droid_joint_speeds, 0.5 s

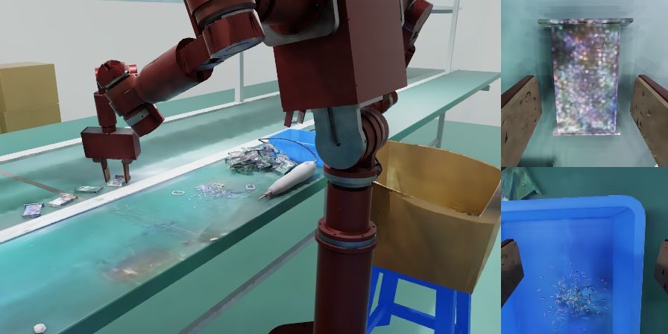R joints 129 -66 -82 -115 29 131 7, 322 -407 106, 21 2 -98, -1 -100 -3, 74. L joints 12 100 -20 -32 -62 73 23, 564 152 17, 9 -15 -98, -88 -47 -1, 49. Camera -444 939 440, 55 -78 -31, -82 -58 0

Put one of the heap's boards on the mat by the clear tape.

[0.00, 0.00, 0.00, 0.00, 0.00, 0.00, 0.00, 0.00, -0.12, -0.10, -0.07, -0.34, 0.00, 0.27, -0.19, 0.31]
